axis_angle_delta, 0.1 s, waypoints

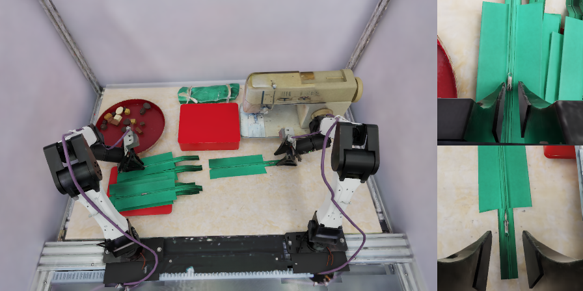R 309 -223 41, 0 88 -47, 100 0 -1, 41. L 307 304 45, 10 -82 -56, -96 -23 18, 17. Camera -168 6 954, 51 0 -86, -4 -100 -2

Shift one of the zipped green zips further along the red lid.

right position: 0.0 0.0 0.0; rotation: 0.04 -0.76 -0.65 0.1; gripper: 4.2
left position: 0.0 0.1 -0.1; rotation: -0.91 0.18 0.37 0.4; gripper: 1.7
